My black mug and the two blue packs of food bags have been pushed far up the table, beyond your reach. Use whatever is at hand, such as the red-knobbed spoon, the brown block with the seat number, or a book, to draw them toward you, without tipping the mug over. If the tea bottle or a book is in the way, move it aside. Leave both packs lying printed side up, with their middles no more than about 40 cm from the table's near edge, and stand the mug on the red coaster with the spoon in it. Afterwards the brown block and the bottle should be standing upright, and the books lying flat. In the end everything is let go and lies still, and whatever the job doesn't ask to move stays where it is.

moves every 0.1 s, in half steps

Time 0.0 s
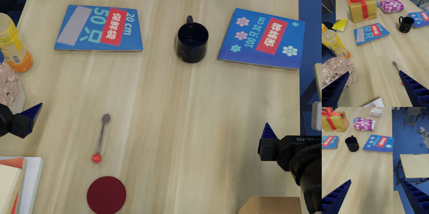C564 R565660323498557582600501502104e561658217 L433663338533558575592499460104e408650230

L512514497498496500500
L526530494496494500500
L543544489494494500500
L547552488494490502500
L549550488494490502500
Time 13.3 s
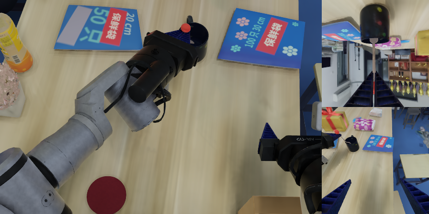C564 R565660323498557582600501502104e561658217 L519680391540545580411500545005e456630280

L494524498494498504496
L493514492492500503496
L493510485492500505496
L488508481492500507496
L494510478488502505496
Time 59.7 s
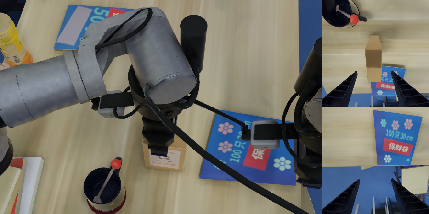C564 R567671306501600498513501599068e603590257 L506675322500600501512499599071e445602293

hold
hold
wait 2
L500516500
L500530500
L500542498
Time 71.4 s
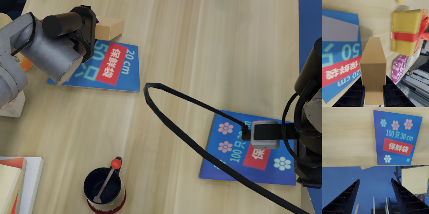C564 R567671306501600498513501599068e603590257 L463687395511570570511429570030e431612289

L489552491496504500490
L488528473488502501490
L487504457482500501490
L490488453482504505490
L500492448482504503490
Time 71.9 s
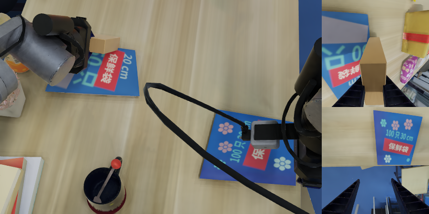C564 R567671306501600498513501599068e603590257 L460691388511578562513437577030e427612288

L500494444484504503490
L495496440486502503490
L495500436490502503490
L493504432490504503490
L492504428490504503490
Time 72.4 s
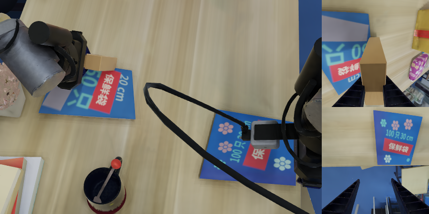C564 R567671306501600498513501599068e603590257 L459688373510584553515446583030e414606285

L493502430490502503490
L493504430490502503490
L491504431492502503490
L490504429492504503490
L492504428490504503490
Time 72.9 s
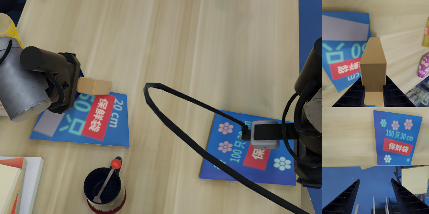C564 R567671306501600498513501599068e603590257 L457688356510588547517452586030e404602281

L494472454492502503490
L496440476
L500426498
L502438500
L502468498
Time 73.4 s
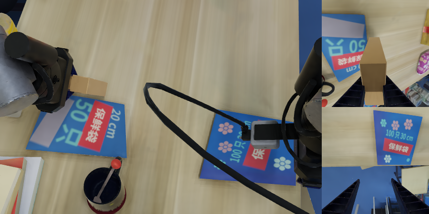C564 R567671306501600498513501599068e603590257 L456675352510589545518454587030e400595279

L500490498
L498502496
hold
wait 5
L517500491496498500490
L535498483490498503490
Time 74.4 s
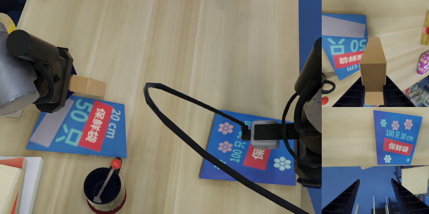C564 R567671306501600498513501599068e603590257 L458675350508590542517457589030e402594280

L560494477486500501490
L564490477486498503490
L559492479488498503490
L561492479486498501490
L560494477484496503490
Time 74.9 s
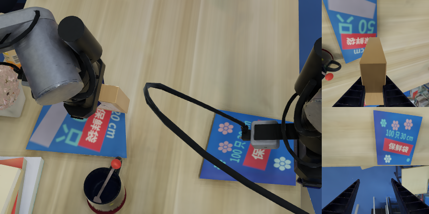C564 R567671306501600498513501599068e603590257 L473674343505595529516470594029e413595287

L568494477484498503490
L566494477484498501490
L564496477484496501490
L566494477484496503490
L568494475484496503490
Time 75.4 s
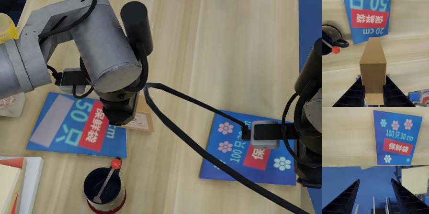C564 R567671306501600498513501599068e603590257 L490673335502599514515486598030e431596292

L568496477484496503490
L566498477484496501490
L561514479486498501490
L551530482488498503490
L537530485490496503490
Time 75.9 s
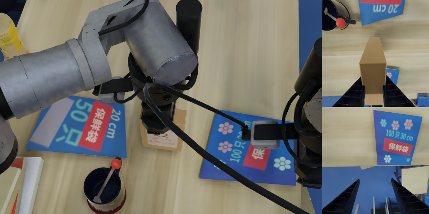C564 R567671306501600498513501599068e603590257 L506677329500600501513499599030e449599293

L516532497
L502534504
L498534502
L498526500
L498514500
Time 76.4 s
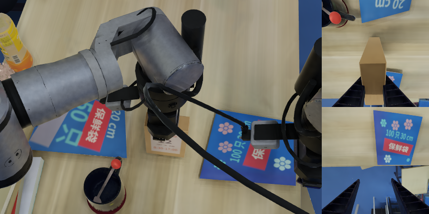C564 R567671306501600498513501599068e603590257 L507684329500600500512500599030e452603292

L500514500
L502514502
L500516500
L500514502
L500514502
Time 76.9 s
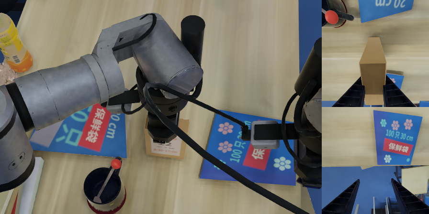C564 R567671306501600498513501599068e603590257 L507687329500600500512500599030e453604292

L500512502
L498510502
L500506500
hold
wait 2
L500502502500502500540
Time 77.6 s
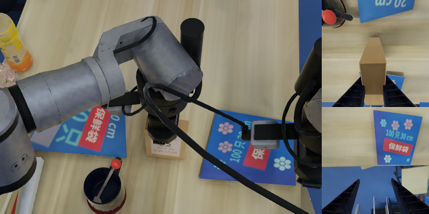C564 R567671306501600498513501599068e603590257 L507688329500600500512500599033e453605291

L500502500500500500540
L500500500500500500534
L500500500500500500514
hold
hold
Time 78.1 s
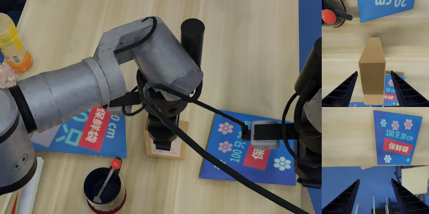C564 R567671306501600498513501599068e603590257 L507688329500600500512500599069e453604292

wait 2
L500480500
L500462500
L498428500
L496408498
L478426496
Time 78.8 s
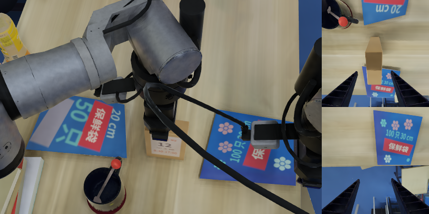C564 R567671306501600498513501599068e603590257 L505675329499600500511500599069e449598293

L463458491
L459478489
L469482488
L479488492
L483492493
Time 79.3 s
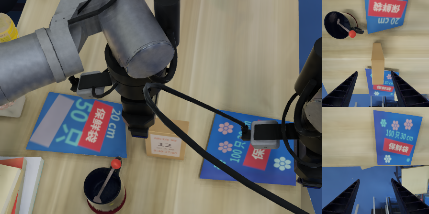C564 R567671306501600498513501599068e603590257 L496669327499600500512500599069e439595294

L485492493
L483492493
L488494495
L490496495
L492496495
